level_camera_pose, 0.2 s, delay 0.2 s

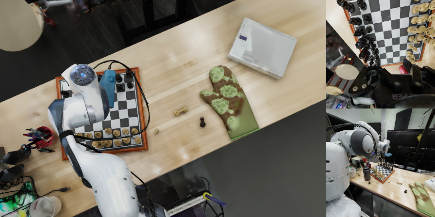R -296 1233 215, -18 98 -3, -5 -4 -100, 70. Camera 1413, 0 99 14, 100 0 0
R426808304482598497495496400070

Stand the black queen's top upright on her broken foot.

R426808305483598497496497400070
